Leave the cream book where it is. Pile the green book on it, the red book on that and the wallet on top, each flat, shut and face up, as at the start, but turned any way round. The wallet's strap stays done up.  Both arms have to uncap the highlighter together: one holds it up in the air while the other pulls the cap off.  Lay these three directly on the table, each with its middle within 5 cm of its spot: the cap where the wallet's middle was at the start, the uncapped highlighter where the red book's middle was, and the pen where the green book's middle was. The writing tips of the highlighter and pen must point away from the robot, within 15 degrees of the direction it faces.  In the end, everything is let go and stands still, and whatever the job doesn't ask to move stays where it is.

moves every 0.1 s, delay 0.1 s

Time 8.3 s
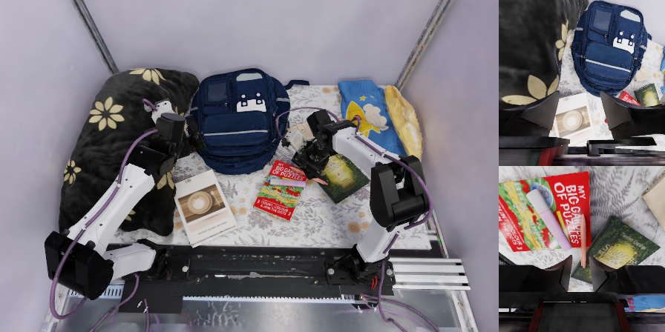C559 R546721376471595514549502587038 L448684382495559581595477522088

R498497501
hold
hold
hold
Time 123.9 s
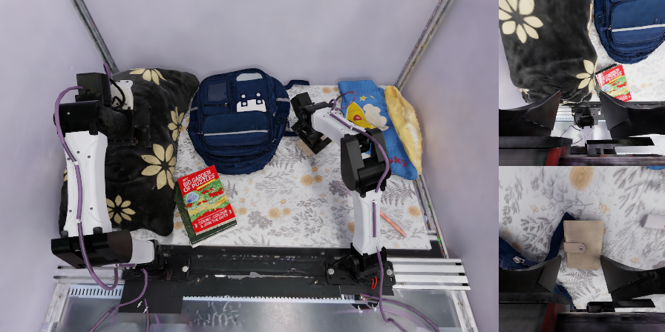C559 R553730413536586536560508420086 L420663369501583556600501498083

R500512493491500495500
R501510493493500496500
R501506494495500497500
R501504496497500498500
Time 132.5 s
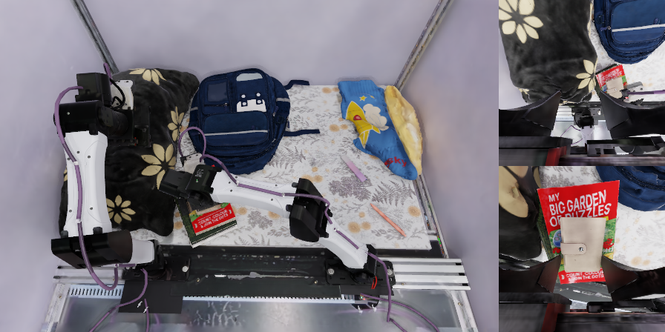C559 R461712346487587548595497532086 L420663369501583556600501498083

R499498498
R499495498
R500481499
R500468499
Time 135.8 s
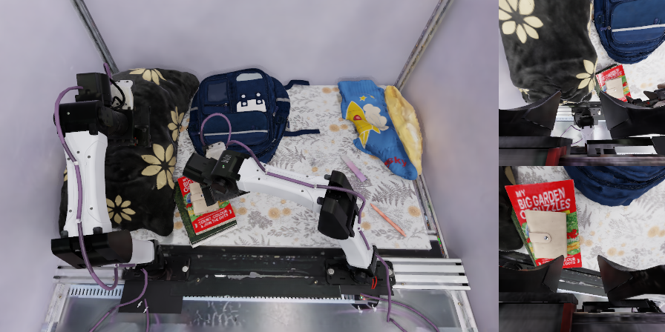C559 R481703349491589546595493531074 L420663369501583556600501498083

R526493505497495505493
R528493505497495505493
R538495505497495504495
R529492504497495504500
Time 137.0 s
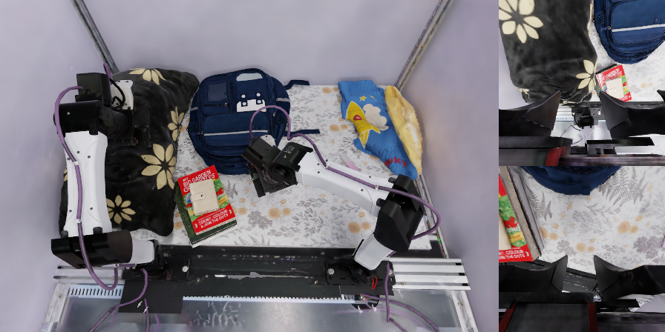C559 R514704354489591541593495535057 L420663369501583556600501498083

R529499501497492504495
R529501500498491504495
R537504499497491503500
R529502499497493503500
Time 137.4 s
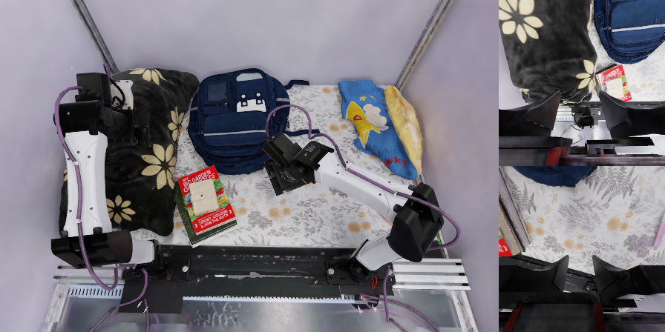C559 R528705355489592539593496537053 L420663369501583556600501498083

R528500499498492504494
R529502499497491503494
R538507498496490502495
R529504498497492503500
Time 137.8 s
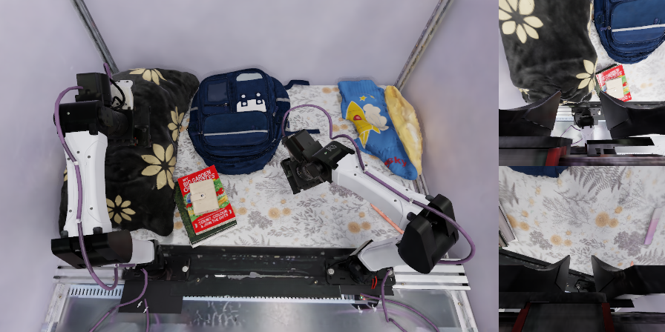C559 R537705356488592538592496539047 L420663369501583556600501498083

R528504496498490503494
R529505495497489503495
R537507496497489503500
R528504497498491503500
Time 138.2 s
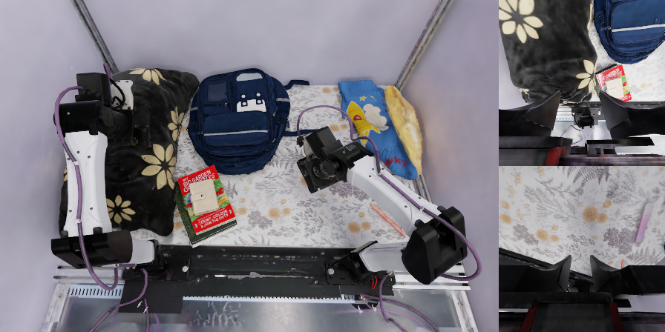C559 R549706357487592536591497541042 L420663369501583556600501498083

R526506492497490503500
R526507488497488503500
R535511486496489503500
R527508487496491503500
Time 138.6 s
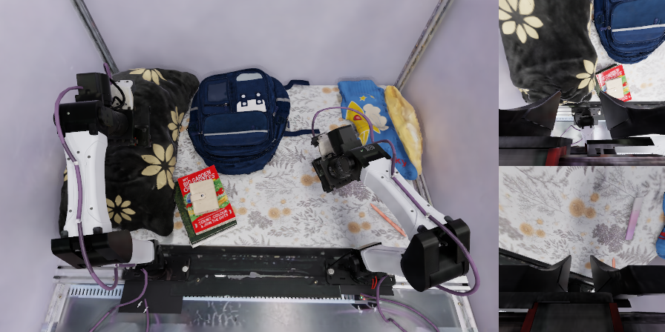C559 R560707357487593535590496544042 L420663369501583556600501498083

R524508485497489503500
R523510483497487504500
R532513480496488504500
R524509483497490504500
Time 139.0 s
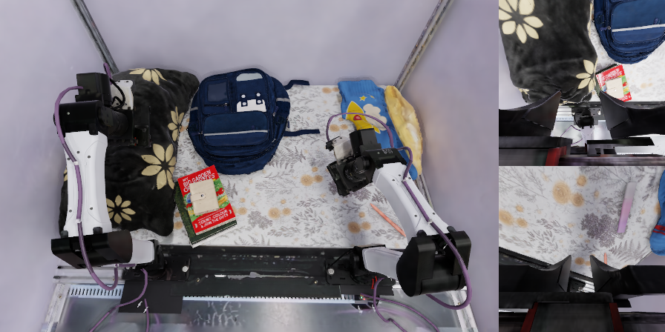C559 R572710354487594533589496546042 L420663369501583556600501498083

R521509484498488504495
R521510484498487505495
R529512482497488505500
R521510485498490505500
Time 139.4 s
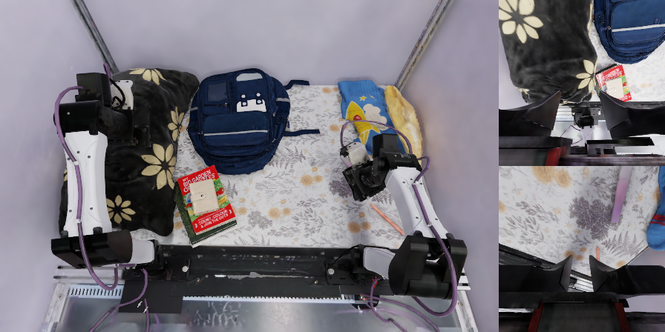C559 R583712351488594530587496549038 L420663369501583556600501498083

R518511485498487505500
R518514485498486506500
R525517483497488507500
R518515486498490507500
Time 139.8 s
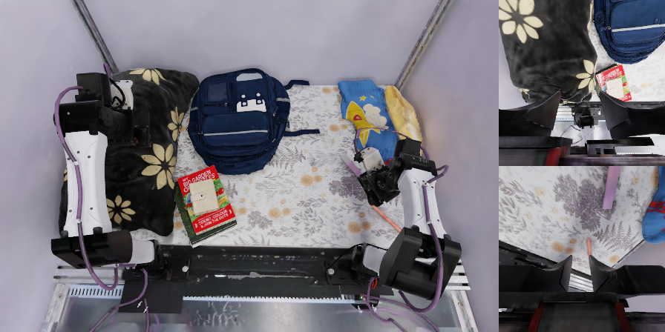C559 R594714347488595529585495552038 L420663369501583556600501498083

R511516488499489507500
R506515490500488507500
R507516490500490508500
R506516491500492508500
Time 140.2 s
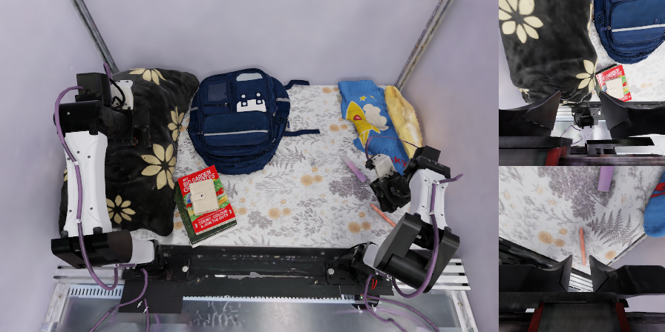C559 R603717344487596526582496556038 L420663369501583556600501498083

R502514493501492508500
R498511496502493507500
R496509498503494507500
R496509499503495507500
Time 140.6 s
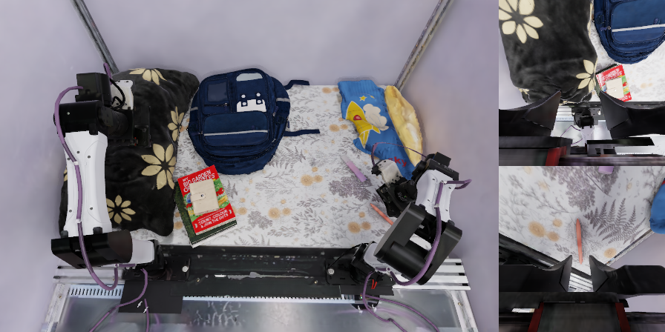C559 R607720341486596523580497559038 L420663369501583556600501498083

R495510498503496508500
R495510498503496508500
R495510498503496508500
R493508500503496507500
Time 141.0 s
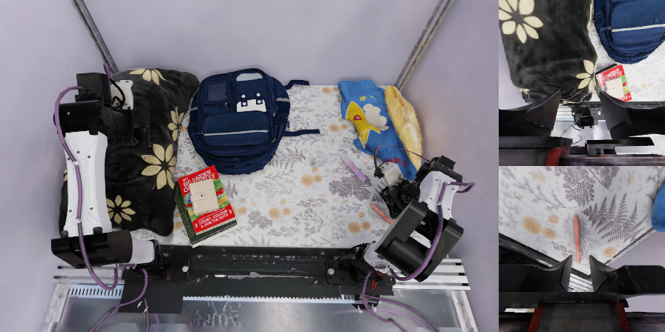C559 R610722340485596523579498561038 L420663369501583556600501498083

R491507501503497507500
R488506502503497508500
R488505501503498508500
R487505501503498508500
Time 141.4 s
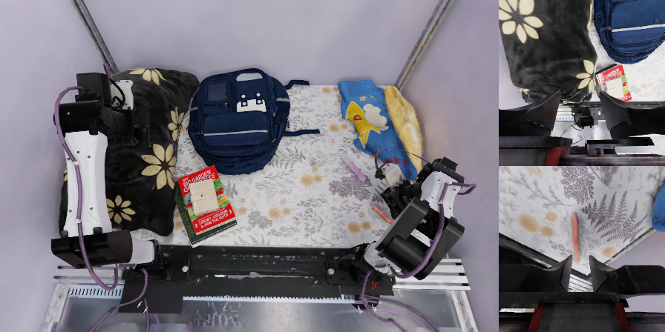C559 R611722340485596523578497562038 L420663369501583556600501498083

R487505501503499508500
R488504501502499507500
R491502502502499505500
R495501502501499504500
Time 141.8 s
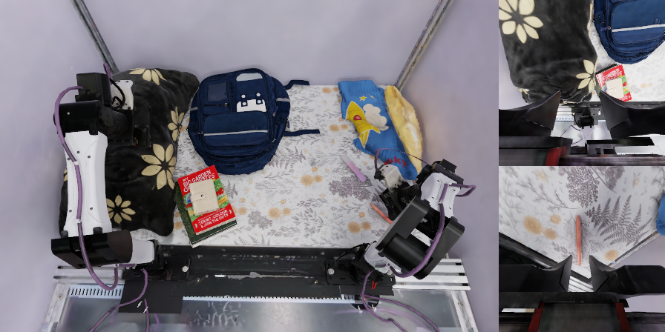C559 R609723340481595524578500563038 L420663369501583556600501498083

R497500501
hold
hold
R500498499
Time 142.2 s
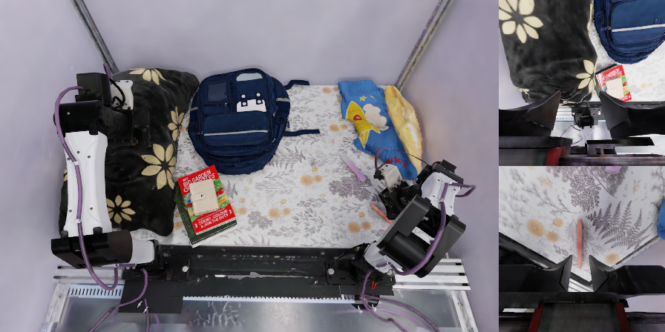C559 R608724341478594525577501563038 L420663369501583556600501498083

R500498499
R501498499
R501498500
R502498500
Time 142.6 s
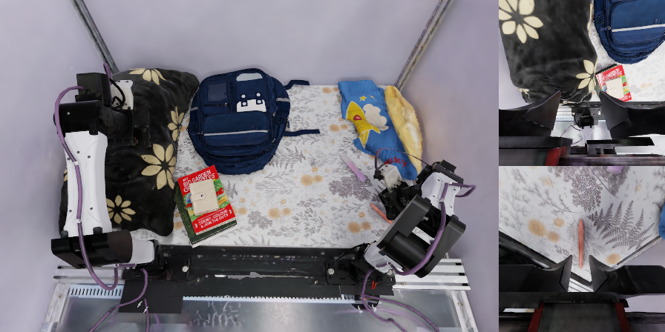C559 R607724340477594524577502563038 L420663369501583556600501498083

R502498501
R502498501
R502503501
R502508501
R502517501
R502527501501501499500
R501533499
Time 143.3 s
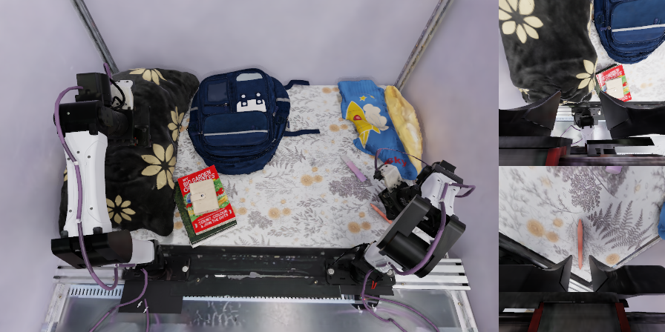C559 R608725340478594525577502563038 L420663369501583556600501498083

R502532500
R503524502
R504518504502501498500
R503512503
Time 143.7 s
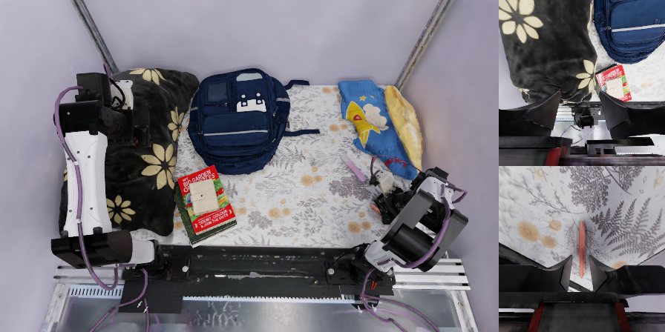C559 R607733340477594524577503563038 L420663369501583556600501498083

R502509501
R501508499
R500507498
R499507497499501500462
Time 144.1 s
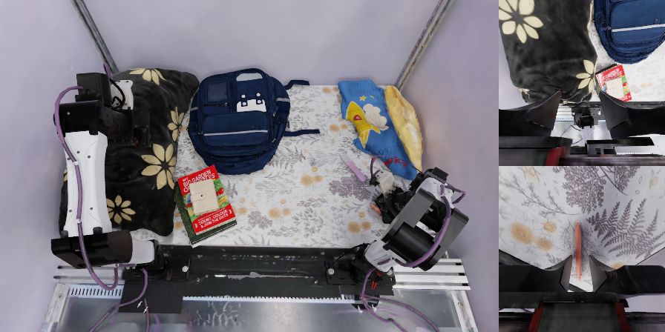C559 R608734341478594526577500563038 L420663369501583556600501498083

R498507497499501500462
R498506497499501500475
R497506495498501501491
R497506495498501501491
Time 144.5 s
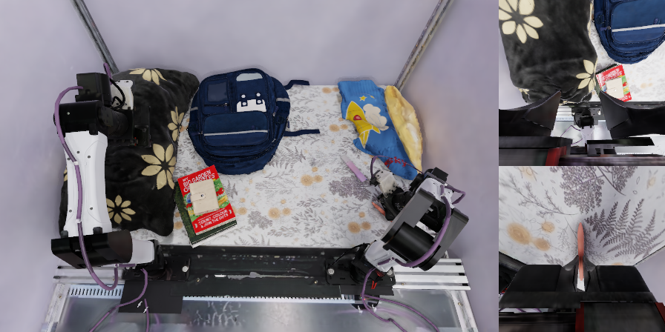C559 R609734341479594527577499563009 L420663369501583556600501498083

R497506495498501501491
R497501495
R497497495
R497483495
R496470495
R498459497
R501453501
R500465500
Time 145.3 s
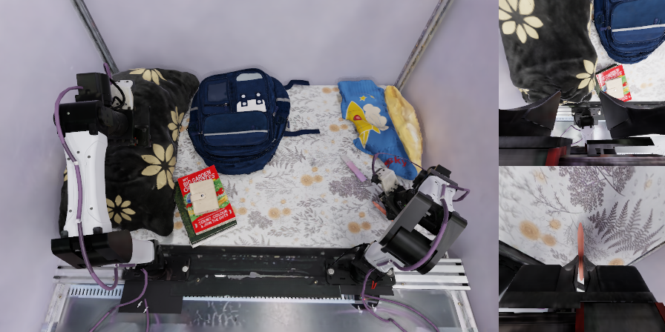C559 R608728341478594526577501563009 L420663369501583556600501498083

R498480496
R496491495
R499493497
R500492500
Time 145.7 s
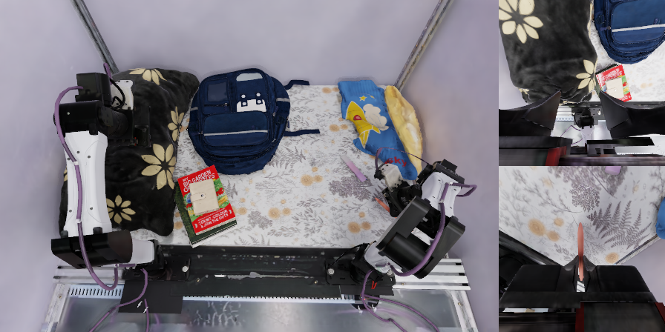C559 R608723340478594525577502563009 L420663369501583556600501498083

R501492500
R502493501
R503493502
R503496502
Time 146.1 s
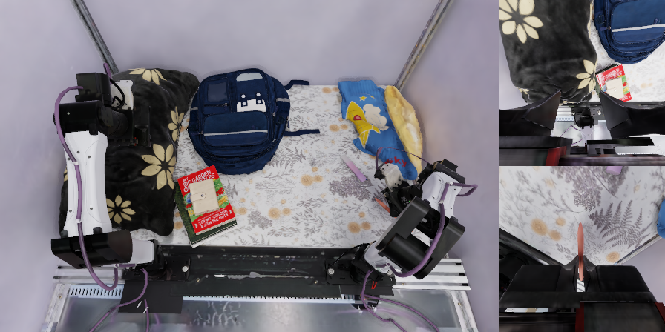C559 R607722340478594525578502563009 L420663369501583556600501498083

R502498501
hold
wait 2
R496501505500502500491
R491501511500504500491
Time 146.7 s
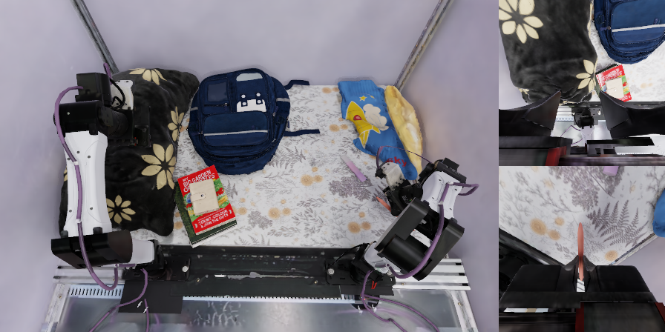C559 R608721340479594525578501562009 L420663369501583556600501498083

R482501521500509500491
R475501532501512499491
R476501532501514499491
R477501534502517499491
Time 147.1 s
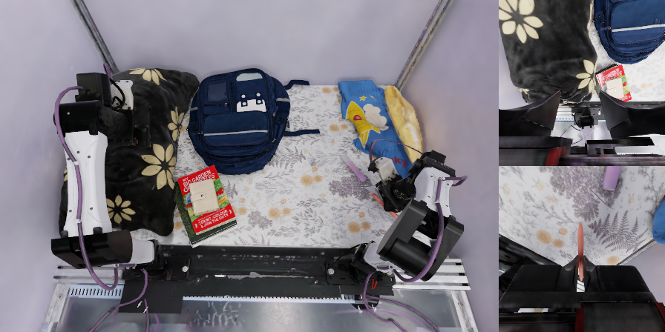C559 R602721345479595525581502559009 L420663369501583556600501498083

R477502536502520499491
R475502539502521499491
R474503543502521499491
R475503545502522499491
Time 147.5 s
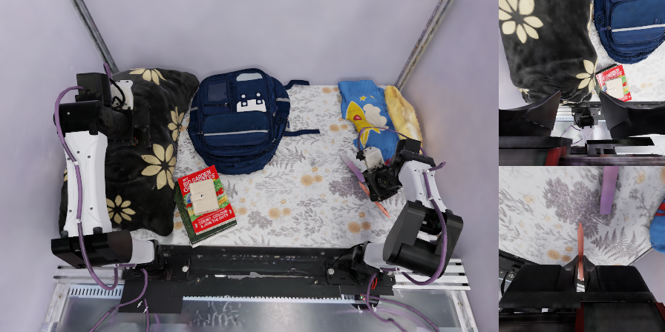C559 R593721354484595526588502548009 L420663369501583556600501498083

R475502545503522499491
R474502545503522499491
R473502545503522499491
R473502545503522499491
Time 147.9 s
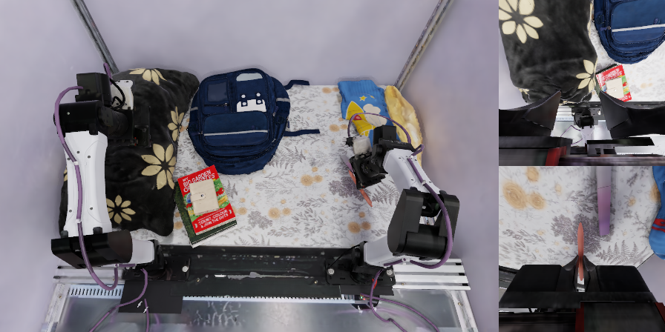C559 R585721365489595528595502532009 L420663369501583556600501498083

R472503546504522499491
R472503545504521499491
R474504543504520499491
R476510539504518499491
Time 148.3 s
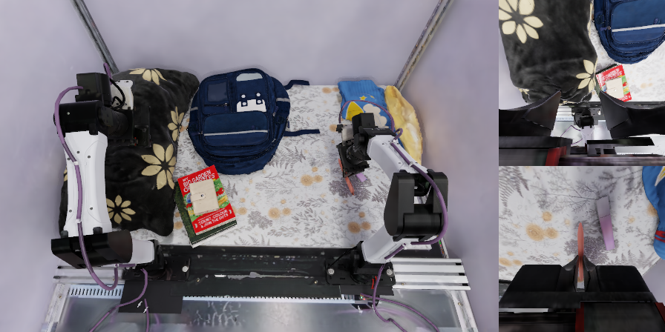C559 R575721376494596529599501516009 L420663369501583556600501498083

R479516536503517499491
R486524526503513499491
R492528520503509499491
R497526514504505498491
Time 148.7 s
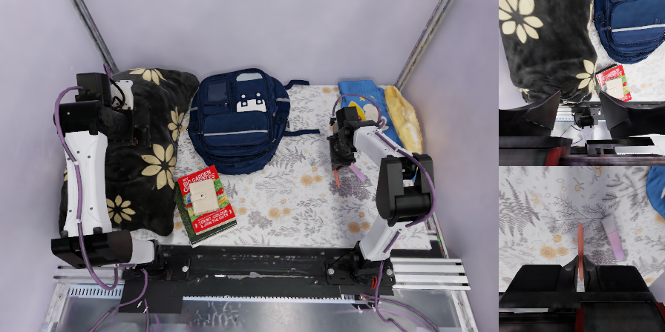C559 R569726384498596529600501501009 L420663369501583556600501498083

R499525510504503498491
R499524504502501498491
R499522502
R499517501
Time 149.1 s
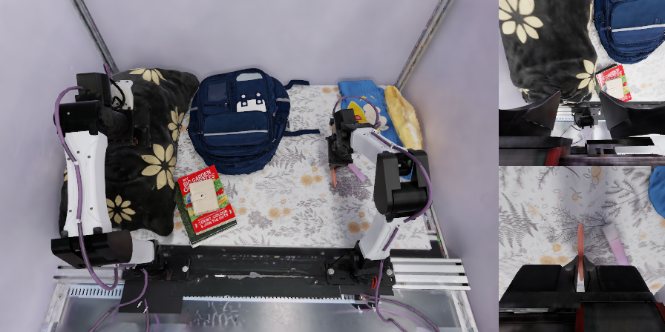C559 R569730386499595531600501498009 L420663369501583556600501498083

R499514501
R499513500501500498527
R499513499501500498527
R499513499500499498525
